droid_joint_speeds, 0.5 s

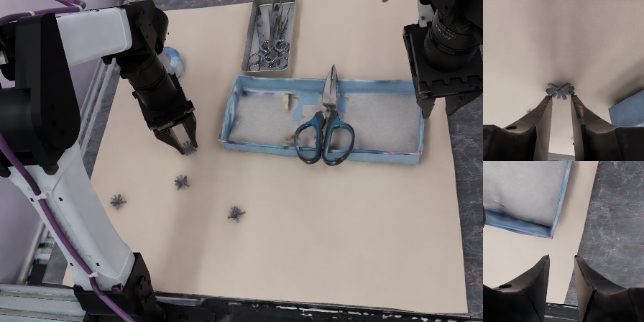R joints 35 115 102 -59 3 20, 345 -55 118, 25 13 -96, 26 -96 -6, 28. L joints 10 110 72 -51 0 -26, 305 342 21, -2 0 -100, 58 -82 -1, 18. Camera -82 -29 703, 45 32 -84, 24 -94 -23

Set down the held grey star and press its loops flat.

[0.00, 0.00, 0.00, 0.00, 0.00, 0.00, 0.67, 0.01, -0.18, -0.02, 0.00, 0.01, 0.01, 0.78]
